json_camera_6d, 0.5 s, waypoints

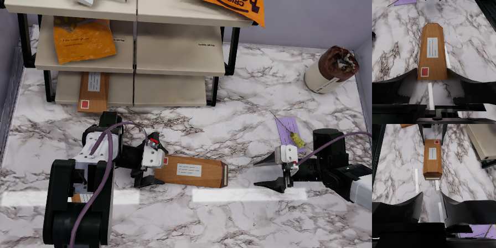R 197 134 832, -95 5 31, 6 -94 35, 47. L -64 121 853, 88 24 40, -8 93 -37, 80. Camera 858, 15 -35 -92
{"right": {"position": [0.197, 0.134, 0.832], "rotation": [-0.310, -0.349, -0.885, 0.060, -0.936, 0.348], "gripper": 0.047}, "left": {"position": [-0.064, 0.121, 0.853], "rotation": [0.462, -0.290, -0.839, -0.082, 0.927, -0.365], "gripper": 0.080}}

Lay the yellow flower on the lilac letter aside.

{"right": {"position": [0.249, 0.105, 0.845], "rotation": [-0.437, -0.505, -0.744, 0.311, -0.861, 0.402], "gripper": 0.048}, "left": {"position": [-0.057, 0.105, 0.805], "rotation": [0.425, -0.320, -0.847, -0.063, 0.923, -0.381], "gripper": 0.067}}
